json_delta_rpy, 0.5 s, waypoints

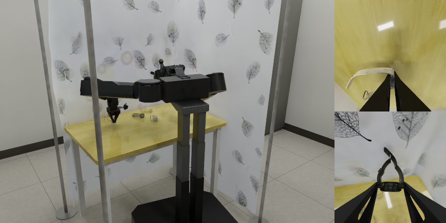R 718 -75 278, 88 8 -48, 8 -100 -1, 57. L 555 318 37, 0 0 -100, -99 -14 0, 7. Base. Camera -1332 665 794, 87 -34 -34, -37 -93 0

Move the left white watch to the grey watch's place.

{"right": {"position": {"x": 0.0, "y": 0.0, "z": -0.2}, "rotation": {"roll": -0.1, "pitch": 0.0, "yaw": 0.1}, "grip": 0.37}, "left": {"position": {"x": 2.2, "y": 2.5, "z": -6.0}, "rotation": {"roll": 0.2, "pitch": -0.4, "yaw": 0.7}, "grip": 0.36}}
